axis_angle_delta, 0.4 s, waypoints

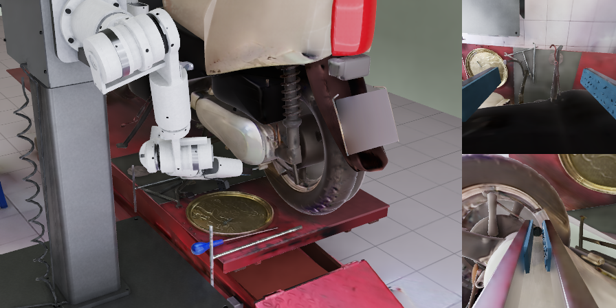R 491 -10 185, 93 13 -35, -26 88 -39, 10. L 352 422 425, -3 -2 -100, -6 100 -2, 94. Camera -493 -1502 1036, 48 77 -41, 85 -53 0

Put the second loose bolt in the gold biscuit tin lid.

right position: -0.3 0.1 0.0; rotation: 0.86 -0.39 -0.32 0.2; gripper: 0.0
left rotation: 0.95 -0.02 0.31 0.1
